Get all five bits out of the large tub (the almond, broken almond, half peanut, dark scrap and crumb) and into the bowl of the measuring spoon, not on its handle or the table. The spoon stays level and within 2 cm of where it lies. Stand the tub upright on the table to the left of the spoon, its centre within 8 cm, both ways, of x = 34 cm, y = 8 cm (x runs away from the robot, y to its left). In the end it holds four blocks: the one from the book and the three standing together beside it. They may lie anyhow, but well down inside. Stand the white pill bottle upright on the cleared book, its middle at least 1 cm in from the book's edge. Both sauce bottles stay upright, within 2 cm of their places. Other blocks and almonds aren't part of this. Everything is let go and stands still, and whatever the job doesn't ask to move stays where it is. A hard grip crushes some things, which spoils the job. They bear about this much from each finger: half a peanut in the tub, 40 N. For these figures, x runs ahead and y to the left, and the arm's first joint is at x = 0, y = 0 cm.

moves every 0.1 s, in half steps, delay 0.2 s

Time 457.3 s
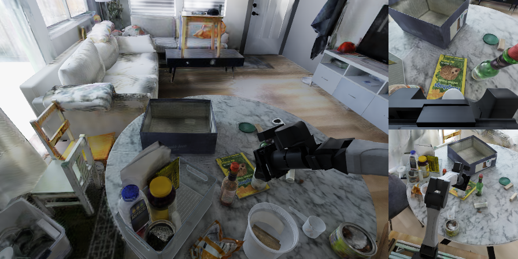C538 R563627355467574559587499549047

R485498521507504503490
R489498516507504503490
R490498515507502503490
R490498515507502503490
R490498515507502503490
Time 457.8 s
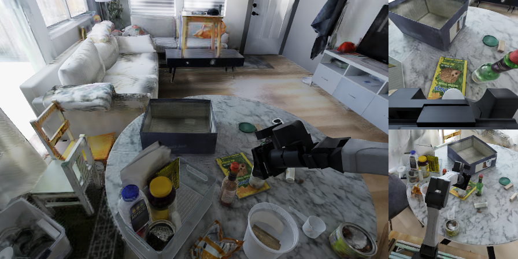C538 R562627357467573560587499548047

R491498512505502501490
R493498509
R496498505
hold
hold
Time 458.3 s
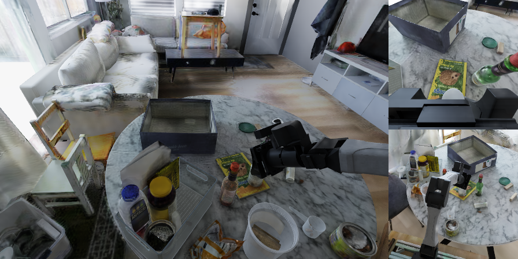C538 R561627359467571562588499548047

hold
R500498500500500500528
R500498500500500500528
R500498500500500500522
R500488500
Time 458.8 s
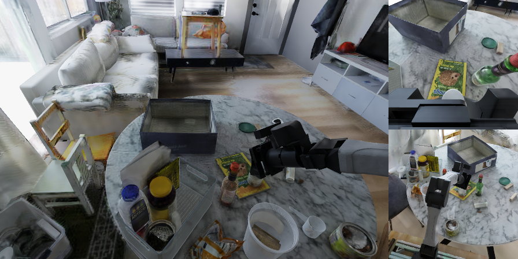C538 R561627359467571562588499547052

R498482501
R498482501
R498482501
R507464484
R515446470
R529418448
R542400426
R552398415
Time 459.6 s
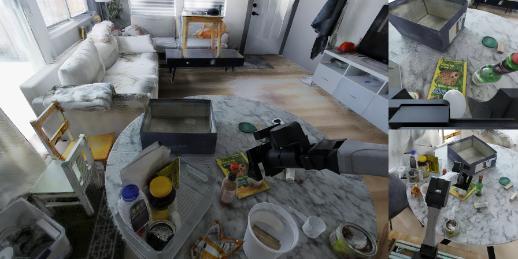C538 R561626358468571562588499547074

R556408411
R547454430491500493500
R538496451489500490500
R530528468487500489500
R527538472487500489500
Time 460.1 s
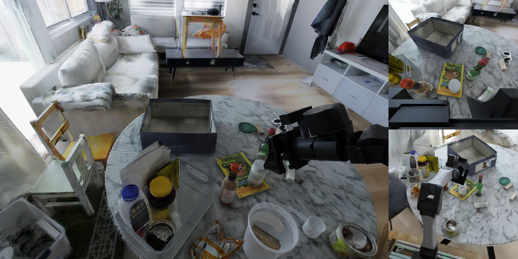C538 R565603348463566566588501548074

R525534476489500490500
R522530478490500492500
R518518483493500492500
R511504491
R503494498
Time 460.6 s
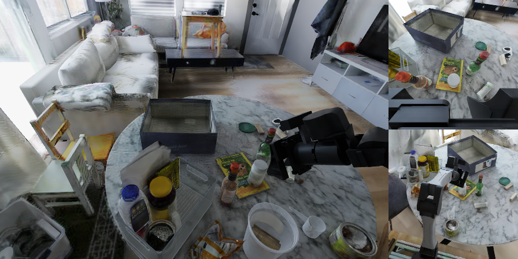C538 R568608344467570563588499548074

R500492500
R500490500
R500492500
R500494500
hold
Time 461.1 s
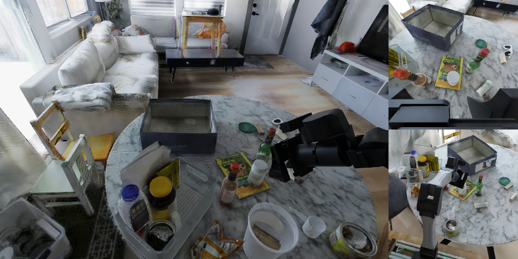C538 R569608344467571562588499548074

hold
hold
hold
hold
hold
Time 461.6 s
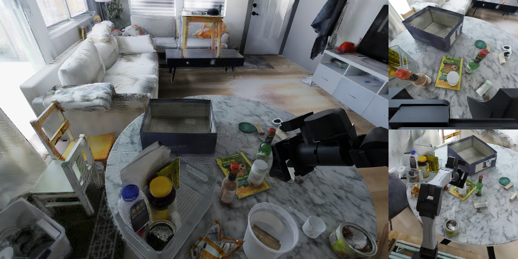C538 R569607344467571562588499548074

hold
hold
hold
hold
hold
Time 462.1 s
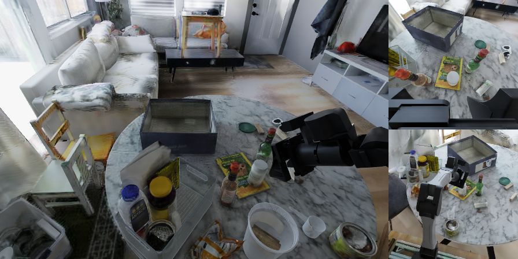C538 R569607344467571562588499548074

hold
hold
hold
hold
hold
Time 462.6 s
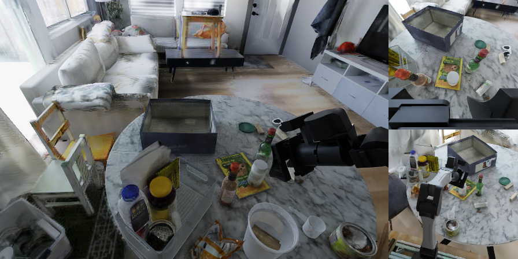C538 R569607344467571562588499548074

done
